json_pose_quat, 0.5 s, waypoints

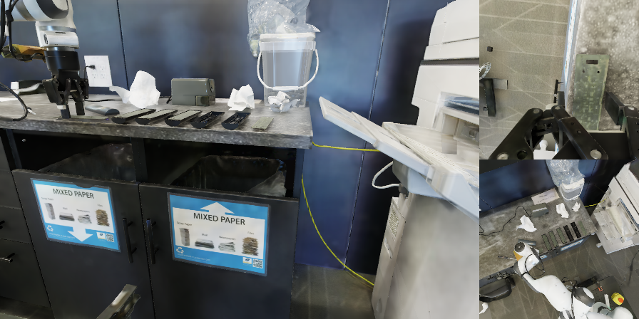R 678 350 17, -2 -1 -100, 100 7 -2, 54. Camera 26 -262 149, 92 19 -33, 20 -98 1
{"arm": {"position": [0.678, 0.350, 0.017], "rotation": [0.005, -0.682, -0.732, 0.011], "gripper": 0.054}}

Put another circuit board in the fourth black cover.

{"arm": {"position": [0.681, 0.352, 0.016], "rotation": [0.002, -0.684, -0.729, 0.000], "gripper": 0.014}}
